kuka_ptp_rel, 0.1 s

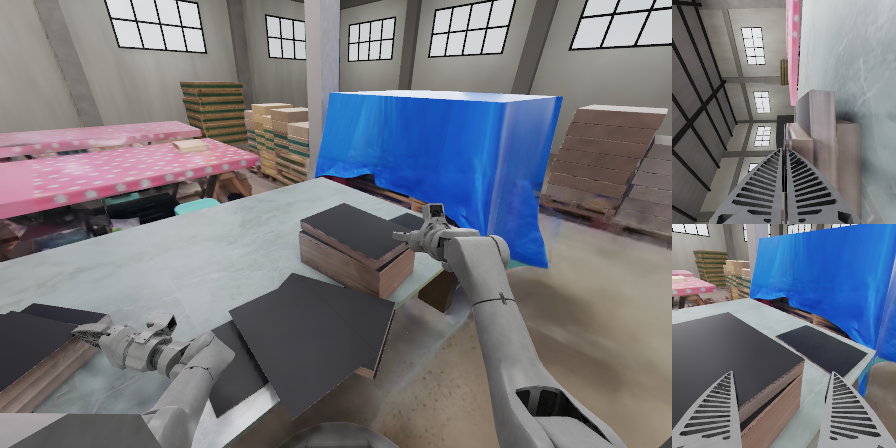R joints -67 -1 0 -103 -1 -55 0, 520 -244 227, 90 -3 -43, -2 -100 3, 119. L joints 67 1 -9 -49 50 59 46, 237 642 112, 26 97 0, -1 1 -100, 2. Base. Camera -236 25 665, 88 -2 -47, -1 -100 1

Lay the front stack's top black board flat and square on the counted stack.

L: PTP_REL {A1 0.16, A2 0.00, A3 0.13, A4 -0.45, A5 0.00, A6 0.00, A7 -0.24}
L: GRIP(30.8)
